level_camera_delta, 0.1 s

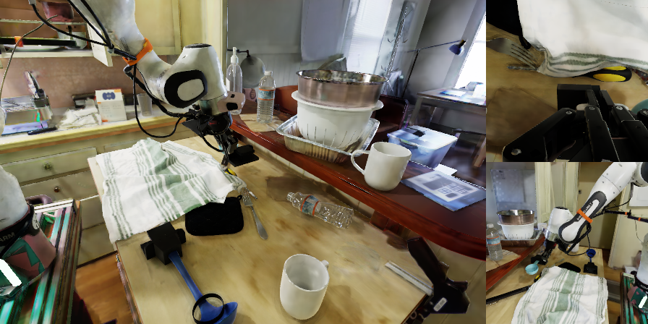R -30 367 747, 24 96 16, -56 0 83, 10. Camera 489, 2 46 89, 100 -4 0

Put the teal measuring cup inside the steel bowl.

R500498500500500500490
